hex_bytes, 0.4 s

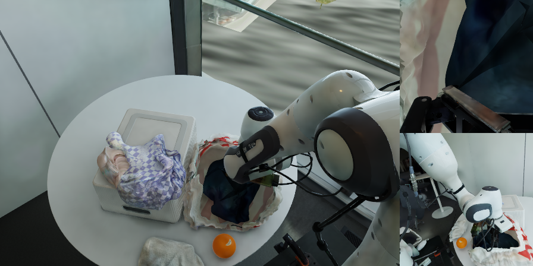R 157 896 553, 0 100 1, -96 -1 29, 88. Camera 969, 0 76 65, 100 0 0

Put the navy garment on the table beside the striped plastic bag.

79081280980080C4D1000
